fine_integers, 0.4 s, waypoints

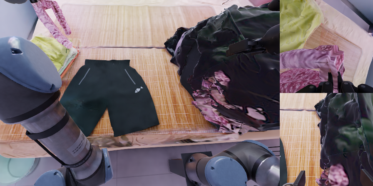R 373 -361 427, 49 1 -87, 0 -100 -1, 87. L 823 467 386, 54 22 -81, 76 30 58, 10. Camera 77 7 754, 45 -5 -89, -7 -100 2
37294,-36118,42660,-30283,75,-7871,8725,82282,46715,38580,15201,22388,7223,998

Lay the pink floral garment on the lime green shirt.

37295,-36120,42665,-30283,75,-7873,8729,72542,58356,32232,15235,22384,7195,23
